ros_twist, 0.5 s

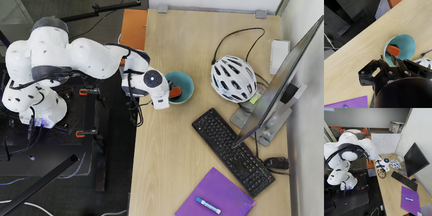R 540 41 114, 13 18 -98, 61 76 22, 36. Camera 518 -564 1619, 0 34 -94, 100 -1 0

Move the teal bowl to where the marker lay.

twist: {linear: {x: 0.011, y: 0.012, z: -0.072}, angular: {x: -0.01, y: 0.01, z: 0.00}}
gripper: {position: 0.036}
